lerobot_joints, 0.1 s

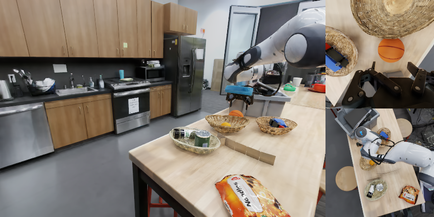R joints -15 36 -14 -81 1 128 39, 676 -362 97, 9 -21 -97, 91 41 0, 89. Camera 66 493 403, 84 -44 -32, -46 -89 1
{"j1.pos": -15.1, "j2.pos": 36.0, "j3.pos": -14.5, "j4.pos": -80.7, "j5.pos": 1.2, "j6.pos": 127.5, "j7.pos": 39.3, "grip.pos": 100}

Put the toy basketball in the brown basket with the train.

{"j1.pos": -16.1, "j2.pos": 40.6, "j3.pos": -14.1, "j4.pos": -78.8, "j5.pos": 2.0, "j6.pos": 130.8, "j7.pos": 39.0, "grip.pos": 100}
